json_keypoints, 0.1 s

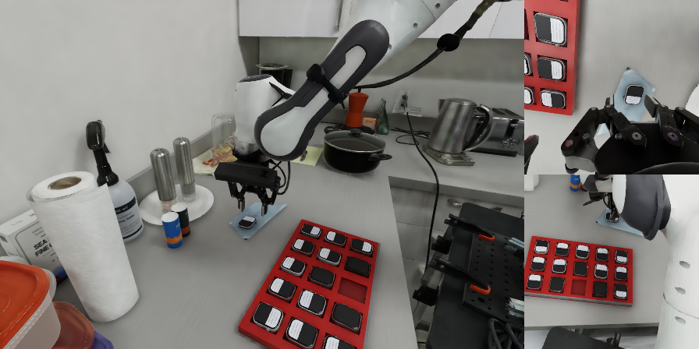R 624 230 71, 4 -2 -100, 91 41 3, 56. Camera 248 645 483, 56 -67 -48, -76 -65 2
{"arm": {"points": [618.9, 232.8, 190.9, 589.0, 214.8, 70.0, 658.0, 246.0, 72.0]}}

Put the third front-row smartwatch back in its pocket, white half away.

{"arm": {"points": [643.4, 227.1, 171.1, 607.2, 216.0, 51.1, 679.4, 238.3, 51.1]}}
